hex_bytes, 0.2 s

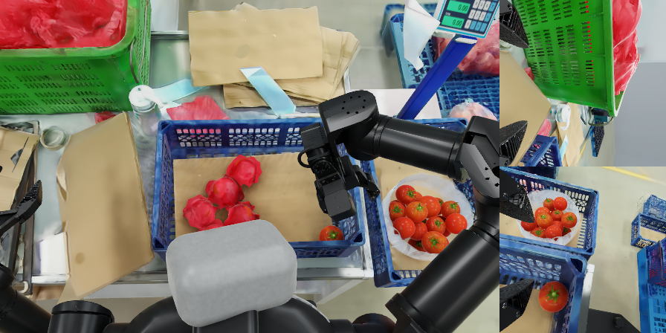R 252 979 306, 47 86 -20, -88 42 -23, 75. L -487 888 356, 33 26 91, 94 -1 -34, 92. Camera 1397, 1 92 38, 100 -1 0

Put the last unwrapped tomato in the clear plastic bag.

7E597882185E8347AC31F800800800800800800000
